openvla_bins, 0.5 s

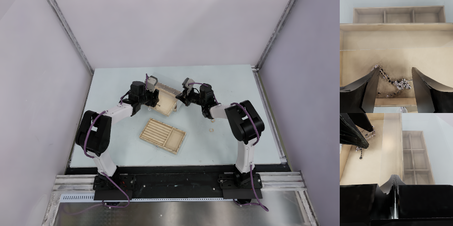R 42 -93 1044, -85 -32 42, 49 -77 40, 0. L -92 -87 1064, 45 -35 82, 86 42 -29, 52. Camera 972, -3 -51 -86

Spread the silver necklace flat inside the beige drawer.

127 129 128 128 128 128 0 127 121 134 128 128 126 154
